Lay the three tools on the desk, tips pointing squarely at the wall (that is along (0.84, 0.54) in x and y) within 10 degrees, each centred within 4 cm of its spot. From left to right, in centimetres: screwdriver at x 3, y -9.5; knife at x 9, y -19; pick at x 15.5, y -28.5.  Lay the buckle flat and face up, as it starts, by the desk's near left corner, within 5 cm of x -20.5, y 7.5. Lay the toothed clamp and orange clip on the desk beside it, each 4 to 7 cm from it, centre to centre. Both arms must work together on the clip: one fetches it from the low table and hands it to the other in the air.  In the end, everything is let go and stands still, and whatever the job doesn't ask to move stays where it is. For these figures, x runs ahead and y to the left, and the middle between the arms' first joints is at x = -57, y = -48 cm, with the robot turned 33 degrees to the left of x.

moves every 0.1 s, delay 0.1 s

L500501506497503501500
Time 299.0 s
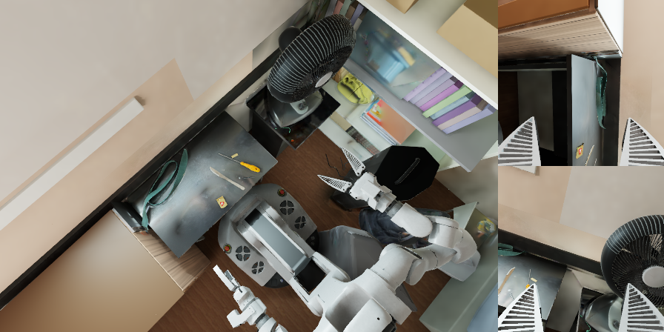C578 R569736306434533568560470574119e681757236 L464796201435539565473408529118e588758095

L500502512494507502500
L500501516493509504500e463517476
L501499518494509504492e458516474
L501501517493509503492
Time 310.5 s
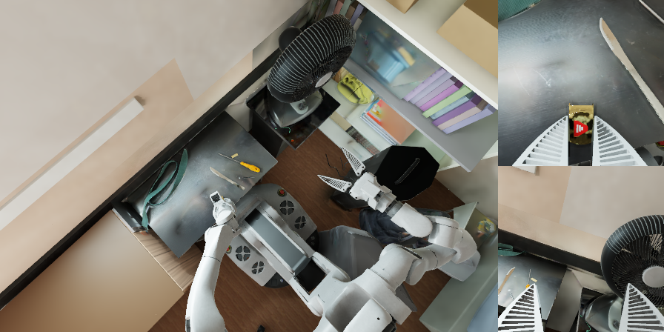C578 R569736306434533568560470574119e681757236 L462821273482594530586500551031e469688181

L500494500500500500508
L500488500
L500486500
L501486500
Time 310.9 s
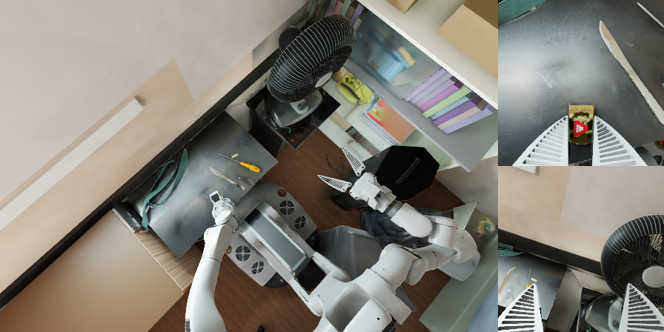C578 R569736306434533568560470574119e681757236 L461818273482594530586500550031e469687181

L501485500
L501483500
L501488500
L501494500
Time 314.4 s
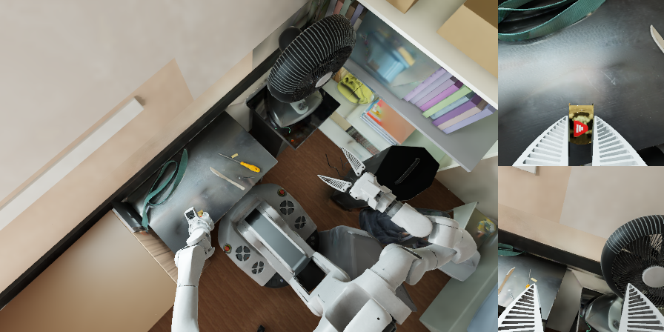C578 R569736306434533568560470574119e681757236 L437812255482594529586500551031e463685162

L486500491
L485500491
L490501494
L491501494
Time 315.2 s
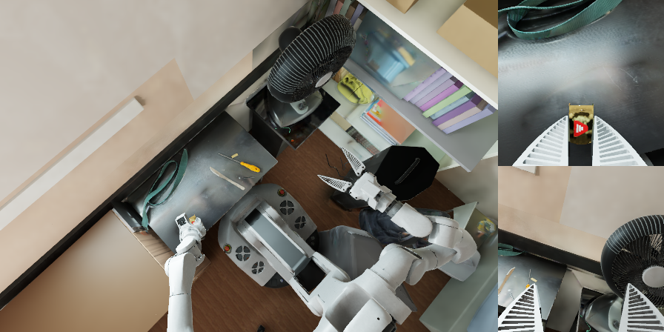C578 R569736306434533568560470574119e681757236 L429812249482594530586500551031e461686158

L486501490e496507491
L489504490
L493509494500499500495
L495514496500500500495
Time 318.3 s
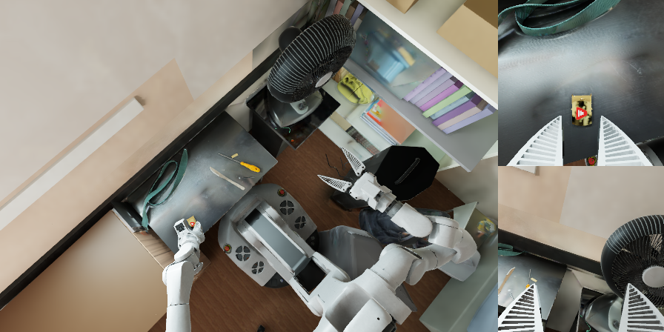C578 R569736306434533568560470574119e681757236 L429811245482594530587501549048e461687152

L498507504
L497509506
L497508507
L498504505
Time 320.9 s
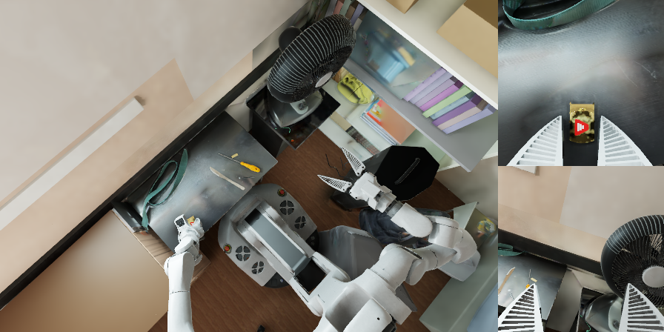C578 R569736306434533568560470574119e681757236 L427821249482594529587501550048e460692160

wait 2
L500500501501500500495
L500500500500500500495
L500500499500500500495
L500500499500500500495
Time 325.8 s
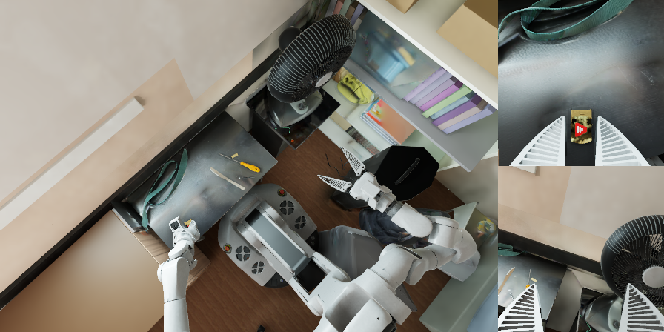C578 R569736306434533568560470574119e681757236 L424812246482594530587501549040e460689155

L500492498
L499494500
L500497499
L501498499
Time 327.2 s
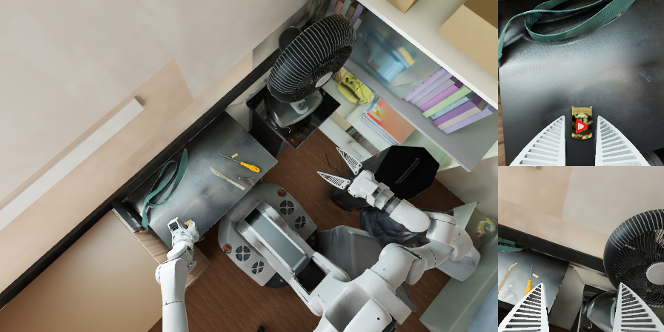C578 R569740309434536566558469575100e679760237 L424810246483594530587500550040e460688154

R498516505497498499500
R498515505497498498500
R500512507498499498500e505495492
R499512506498498498492e508493488
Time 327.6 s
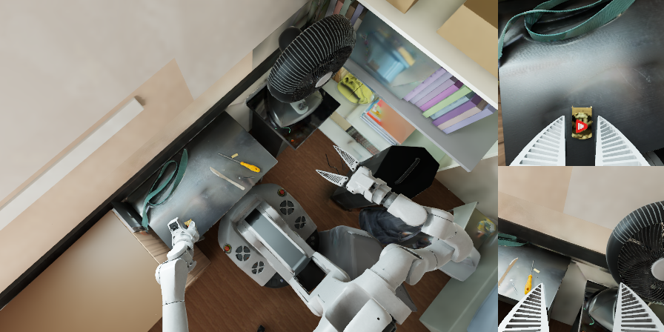C578 R568746311433539563556470577100e680760235 L424810246483594530587500550040e460688154

R499515505497498498492
R499515506498498498495
R498514507498498499500e506494491
R499513507498498499500e509489489
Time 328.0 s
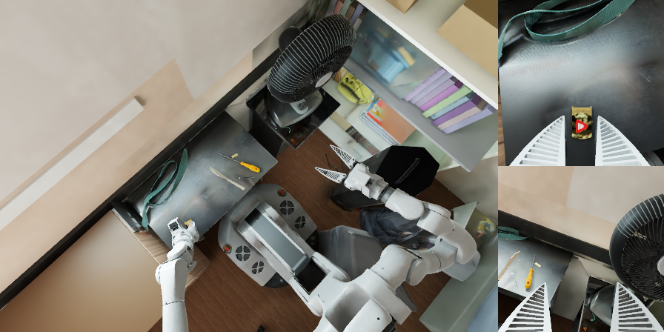C578 R568751314432542560553471580092e681758233 L424810246483594530587500550040e460688154

R499515505497498498500
R499515505497498498500
R498513506
R498513507498499499491e505492498
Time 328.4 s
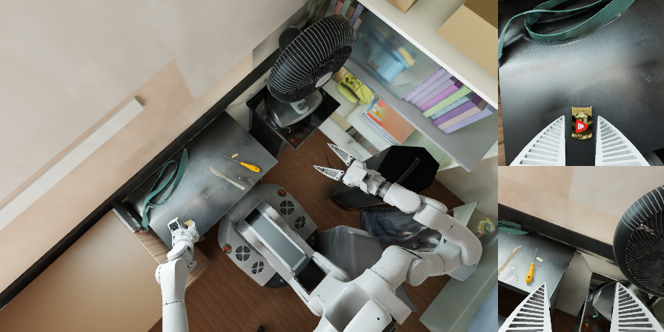C578 R568757317432546558550472582092e683755231 L424810246483594530587500550040e460688154

R499513507498498498491e506489500
R499515506498498497500
R498514505498498498500
R498513506498498499500
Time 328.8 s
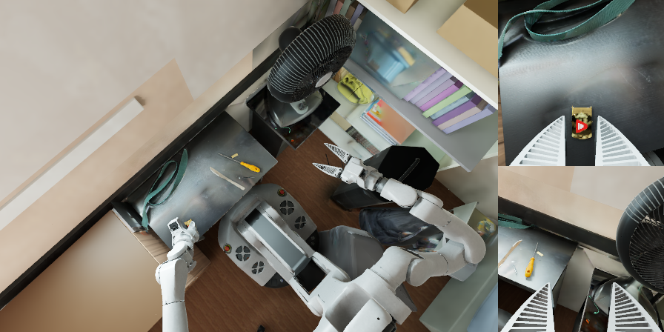C578 R567762320432549555548473583082e684753232 L424810246483594530587500550040e460688154

R498513507498498499500
R499513507498498498500
R498513506498498498500
R498513506498498498491
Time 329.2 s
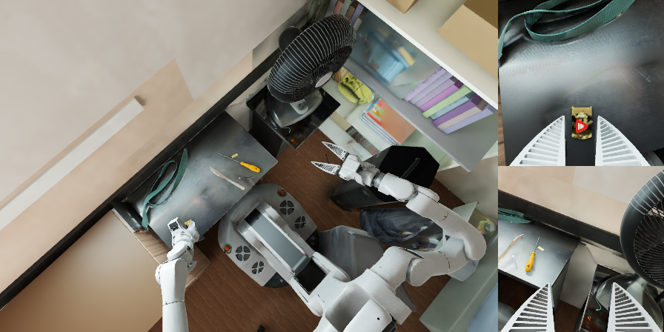C578 R567767322432552552545474585082e684752234 L424810246483594530587500550040e460688154

R498513506498498498491
R498514507498498498500
R498514507498498499500
R498513506498498499500
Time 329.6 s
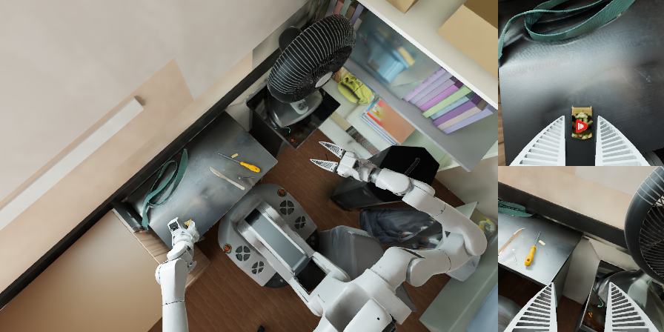C578 R566773325432555549542475587072e684751236 L424810246483594530587500550040e460688154

R499513506498498498500
R499514507498498498500
R498514506498498498500
R498513506498498498491
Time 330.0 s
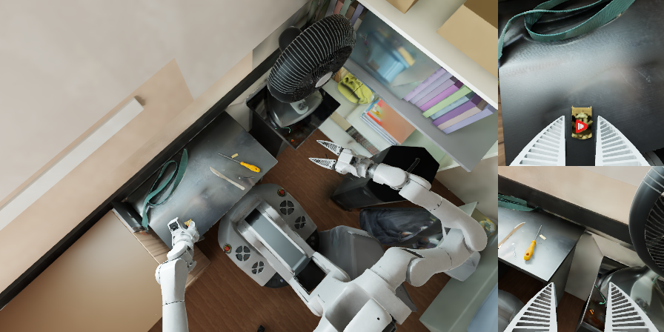C578 R566778328432558546540477589072e683750239 L424810246483594530587500550040e460688154

R498513506498498498491
R498514507498498498500
R498514507
R499513506499498499500
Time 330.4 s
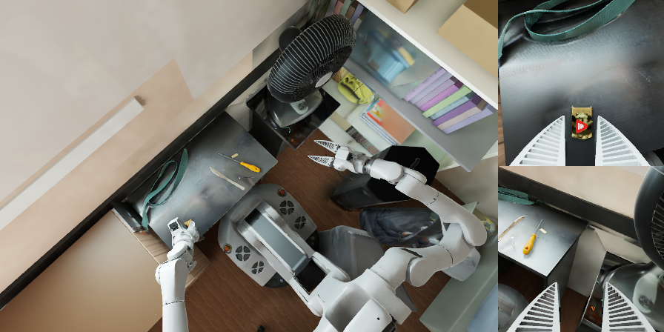C578 R565783331433560543537478590062e682748242 L424810246483594530587500550040e460688154

R499513506498498498500
R499514507498498498500
R498514506498498498500
R498513506498498498491
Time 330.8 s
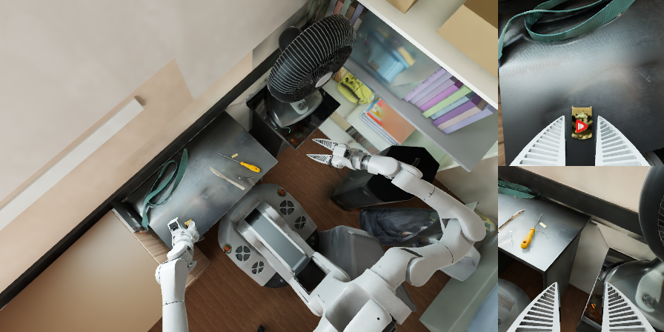C578 R565788334433563539535480592063e681747245 L424810246483594530587500550040e460688154

R498513507498498498491
R499514507498498498500
R499514506498498498500
R498514506499498498500
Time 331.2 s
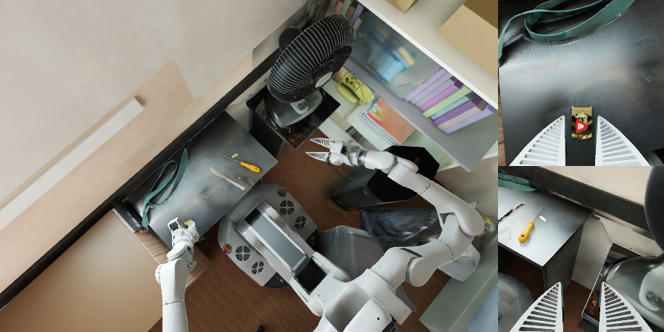C578 R565794336434566536532481593053e680746249 L424810246483594530587500550040e460688154

R498514507499498498500
R498514506498498498500
R499513506498498498500
R499513507498498498491
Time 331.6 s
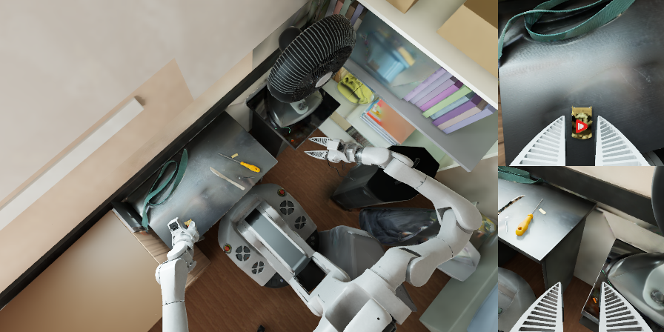C578 R564799339435568533529483594053e678745253 L424810246483594530587500550040e460688154

R498513507498498499491
R498513507499497499500
R498512508499497498500
R498512507498498498500
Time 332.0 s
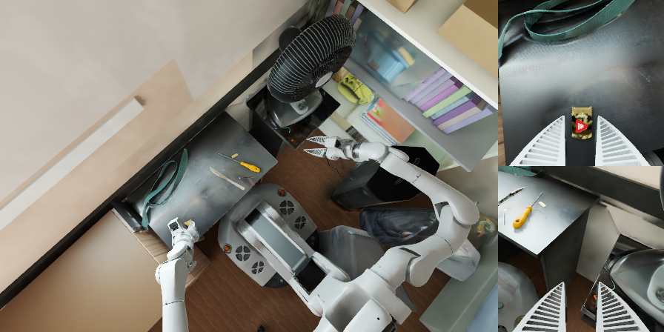C578 R564805342435571529526485595043e676744256 L424810246483594530587500550040e460688154

R498512507
R498512507499498498500
R498511508499498498500
R497511508499498498491
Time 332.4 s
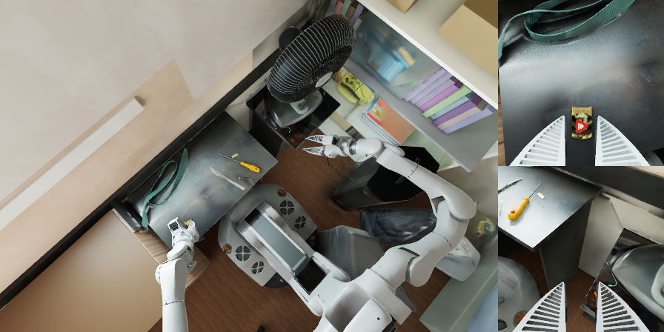C578 R564810345437573526524487596043e673742260 L424810246483594530587500550040e460688154

R497512507498498499491
R497511507498498499500
R497511508499498499500
R496511507499497498500e490503510
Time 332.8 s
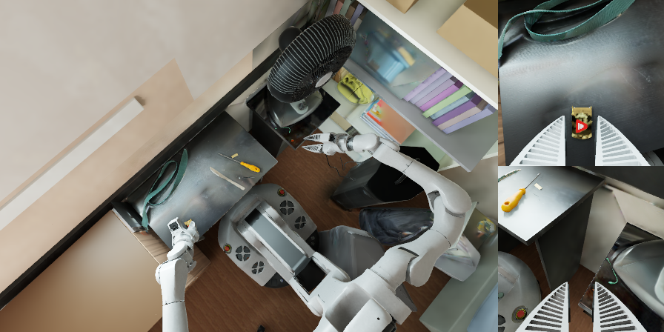C578 R564815348438575523521488597034e670741264 L424810246483594530587500550040e460688154

R497511507498498498500e489503511
R495503513499499500500
R495506510499498500500
R496509508499498499491
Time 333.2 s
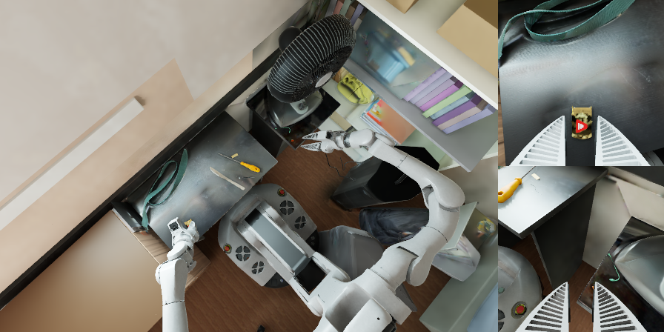C578 R563821350439577519519491598034e666741269 L424810246483594530587500550040e460688154

R497510507499498498491
R497510507499498498500
R496510508498498499500
R491498516500498501500
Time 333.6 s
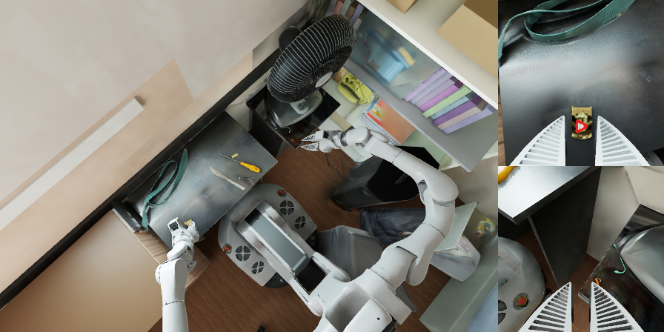C578 R565832349443581513516496599024e662740273 L424810246483594530587500550040e460688154

R486489522502498502500
R486490521502498501500
R487490520502498501500
R487485518503499503500e489520503
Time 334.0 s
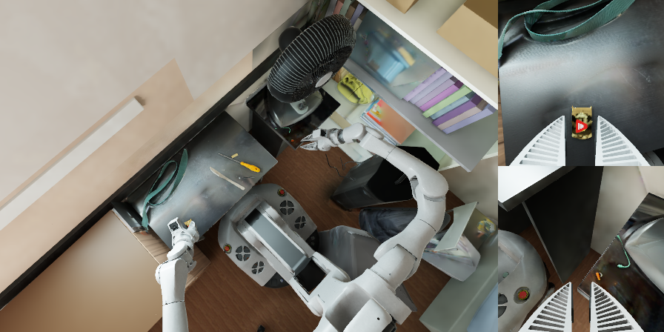C578 R564834354444582510512496599024e658745276 L424810246483594530587500550040e460688154

R491493512501500502500e488525500
R498509503498500500500
R497508504498499500500
R496503508
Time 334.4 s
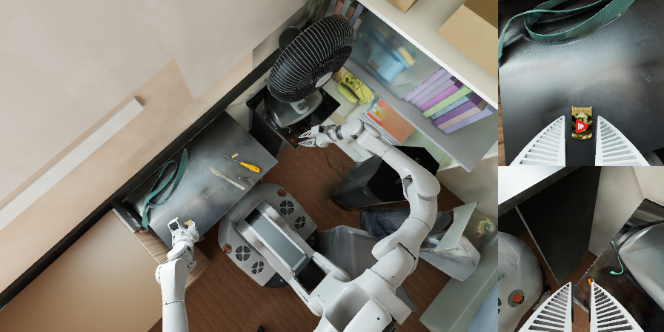C578 R563835357444582509511497599024e653753277 L424810246483594530587500550040e460688154

R495502508500499500500e485518502
R496503505e484518501
R495503503498500501500
R498504503
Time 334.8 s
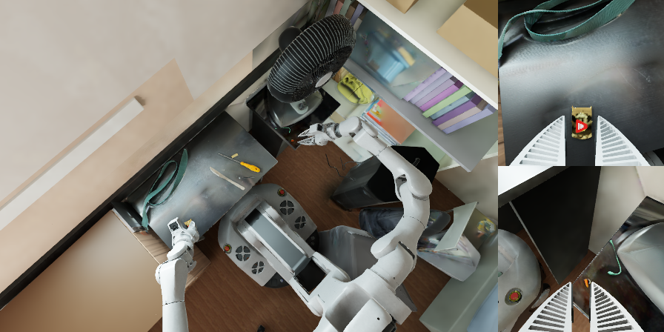C578 R562837359444583508510497599024e649758277 L424810246483594530587500550040e460688154

R497503504499500499500
R498503503
R498501504
R499503503500499500500e491508500
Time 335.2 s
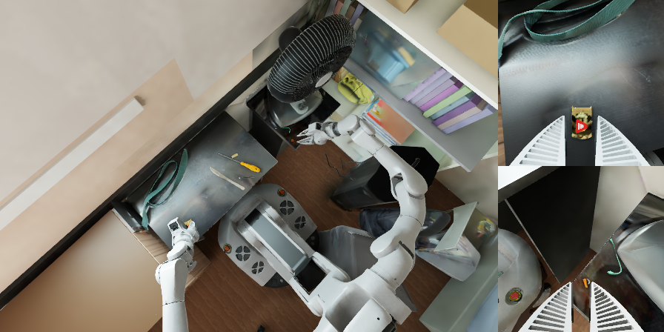C578 R562838360445583507510498599024e645760278 L424810246483594530587500550040e460688154

R499504502e491508500
R496502502
R498502502499499500500
R499504501
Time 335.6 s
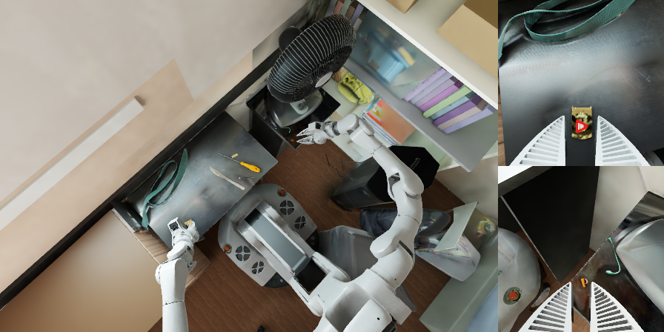C578 R562840360445584506509499600024e643761279 L424810246483594530587500550040e460688154

R498501504
R498502503500499499500
R499504502
R498501503
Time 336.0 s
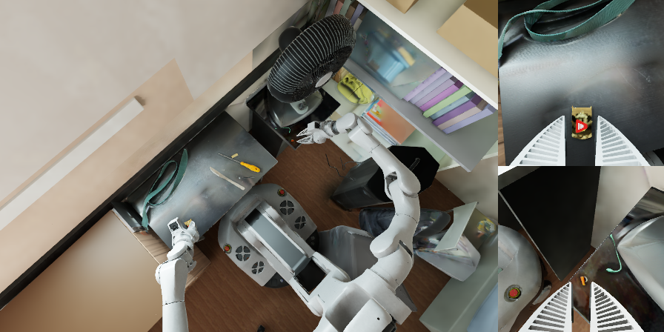C578 R561841362446584505508499600024e641762280 L424810246483594530587500550040e460688154

hold
hold
hold
hold
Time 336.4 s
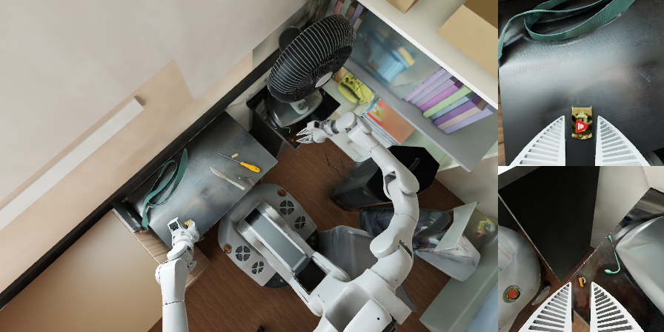C578 R561842362446584505508499600024e639763280 L424810246483594530587500550040e460688154

R497505500
R494509501
R492509501500499500500
R492507502
R492505502
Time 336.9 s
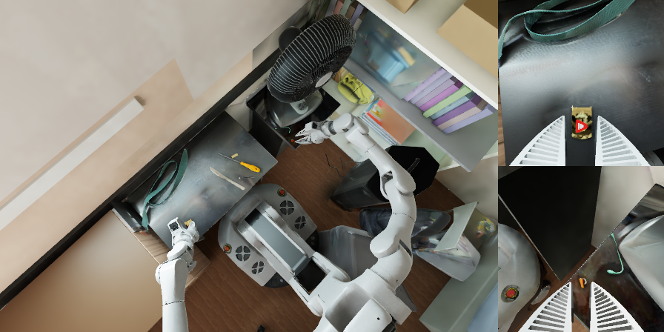C578 R559846362446584504507499600024e637764280 L424810246483594530587500550040e460688154

R494505502500499501500
R495505502
R495504501
R495504500e497497503
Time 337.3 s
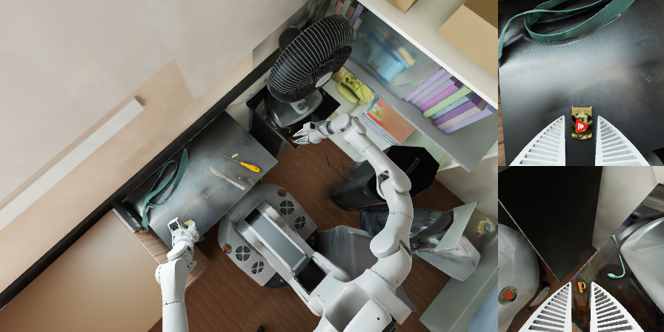C578 R557848362446584504506500600024e634765281 L424810246483594530587500550040e460688154

R496504501e497496504
R497500505
R496500504500500500500
R496502502
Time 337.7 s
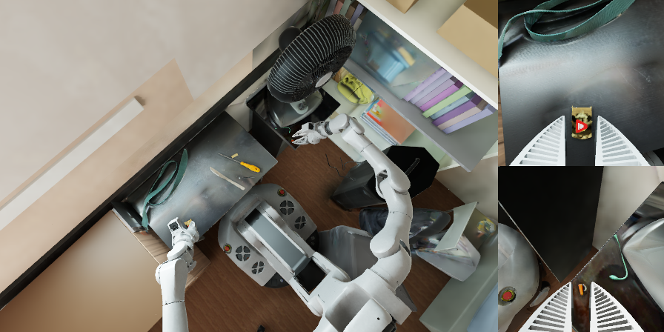C578 R556850362446584503506500600024e633765281 L424810246483594530587500550040e460688154

R495501502
R496502501501499501500
R497503500
R498504501
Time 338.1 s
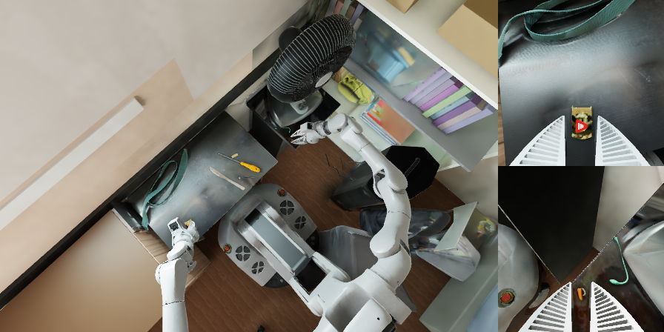C578 R555850363445584503505499600024e631765282 L424810246483594530587500550040e460688154

R499505501
R499502501
R500501501
R500502501e501496503
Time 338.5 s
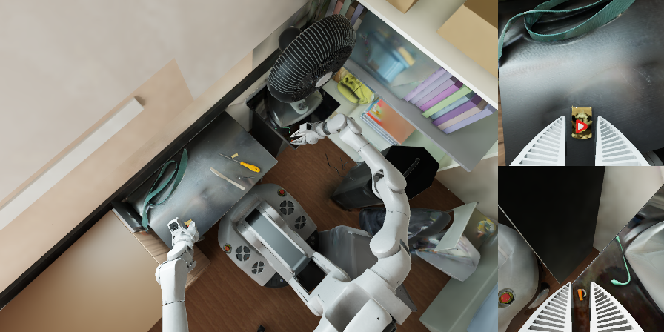C578 R554851363446584503505500600024e630766282 L424810246483594530587500550040e460688154

R500502501e501496503
R500499503
R500500503
R500501502
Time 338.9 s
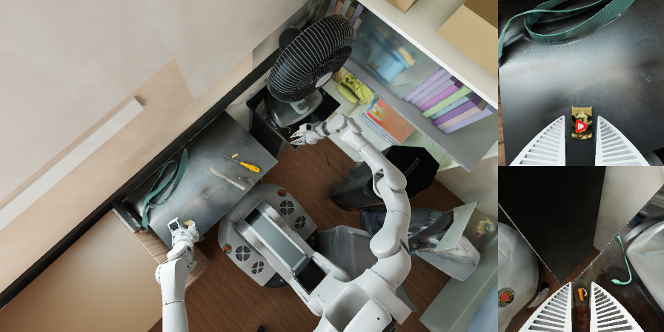C578 R555852363446584503505499600024e631765282 L424810246483594530587500550040e460688154

hold
R500502501
R500502501
R499502500
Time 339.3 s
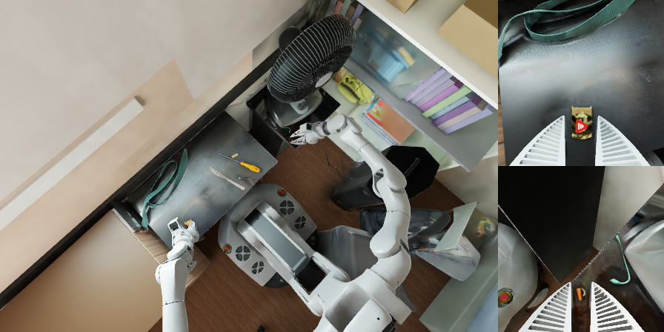C578 R555852363446584503505499600025e630765282 L424810246483594530587500550040e460688154

R500502500
R500502500
R500502500
R500502500
R500502500
R500502500
R500502500
R500502500
R500502500
R500502500
R500502500
R500502500
R500503500
R500503500
R500503500
R500503500
R500503500
R500503500
R500503500
R500503500
R500503500
R500503500
R500503500
R500503500
R500503500
R500503500
R500503500
R500503500500500499495
R500503500500500499495
R500503500500500500495
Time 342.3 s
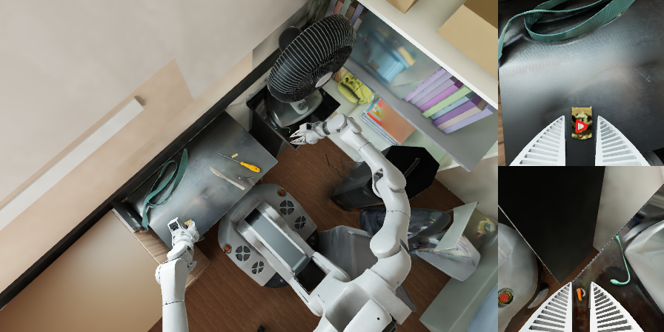C578 R554852363446584503504500600019e630765282 L424810246483594530587500550040e460688154

R502502501500501500495
R502501500500501500495
R502501500500501499495
R502502501500501499495
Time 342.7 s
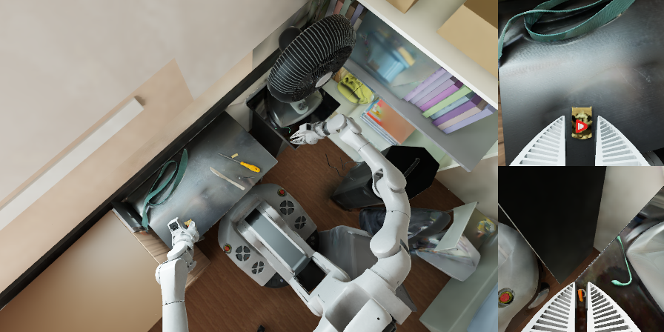C578 R554852362446584503504500600013e630765282 L424810246483594530587500550040e460688154

R502501502500500500495
R502501501500500500495
R501501500500500500495
R501501500500500499495
